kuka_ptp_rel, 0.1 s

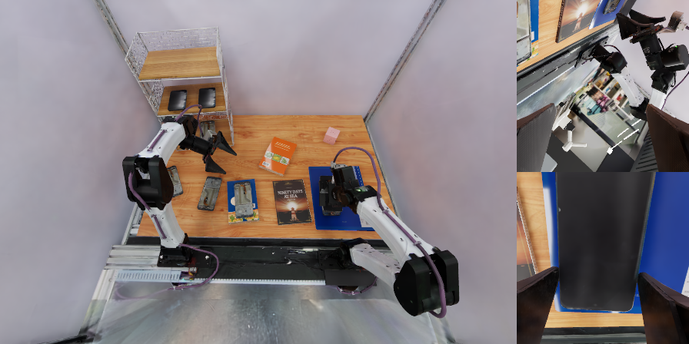R joints 14 60 35 -39 9 12, 218 -280 77, 48 -5 -88, -2 -100 5, 76. L joints -2 111 94 -77 57 -23, 318 143 209, -7 -84 -54, 42 -52 74, 83. Camera -114 11 864, 51 2 -86, 2 -100 -1

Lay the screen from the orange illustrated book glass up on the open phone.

R: PTP_REL {A1 -0.94, A2 0.22, A3 -1.36, A4 1.97, A5 -0.47, A6 -0.33}
R: GRIP(60.9)
L: GRIP(84.0)
